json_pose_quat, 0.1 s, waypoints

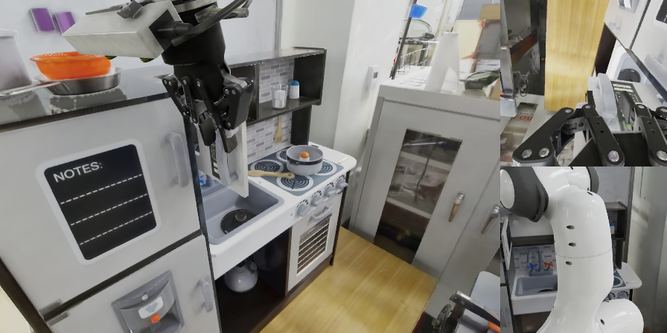R 521 259 313, 3 -21 -98, 99 16 -1, 36. Camera 238 455 458, 65 -58 -49, -68 -74 -3
{"arm": {"position": [0.521, 0.259, 0.313], "rotation": [0.080, 0.645, 0.757, -0.072], "gripper": 0.036}}

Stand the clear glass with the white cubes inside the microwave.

{"arm": {"position": [0.523, 0.253, 0.313], "rotation": [0.080, 0.646, 0.756, -0.070], "gripper": 0.037}}
